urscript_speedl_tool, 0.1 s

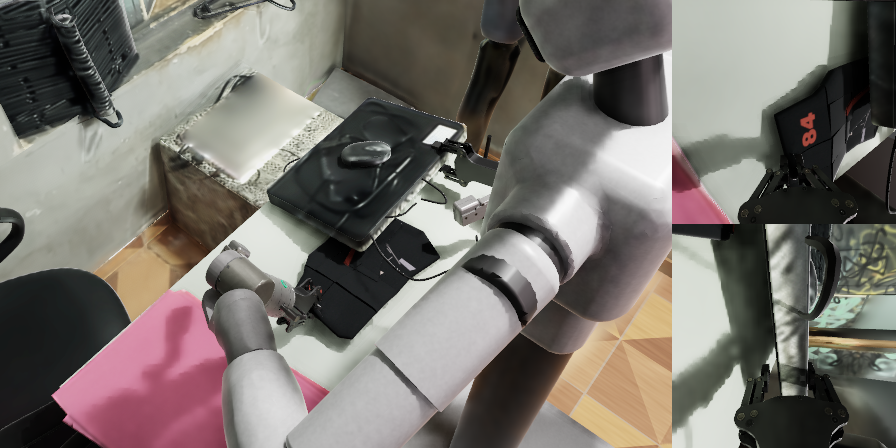R 201 934 912, -77 23 60, -18 -97 14, 45. L -40 965 585, 35 86 37, 59 -51 63, 9. Camera 1002, 0 78 62, 100 0 0

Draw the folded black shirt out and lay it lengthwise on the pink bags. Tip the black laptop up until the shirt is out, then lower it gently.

speedl(in_tool([0.000, 0.000, 0.000, 0.00, 0.00, 0.00]), a=5) # right
rq_move(149) # right
speedl(in_tool([-0.011, -0.088, -0.133, -0.04, 0.02, -0.03]), a=5) # left
rq_move(255) # left
